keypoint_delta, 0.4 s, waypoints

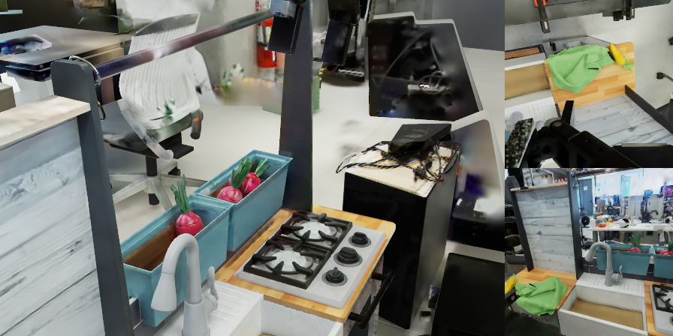R 48 111 481, -19 96 -21, -55 -28 -78, 85. Camera 668, 0 40 92, 100 0 0

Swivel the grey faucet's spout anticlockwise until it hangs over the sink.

R483628571461497513414471576
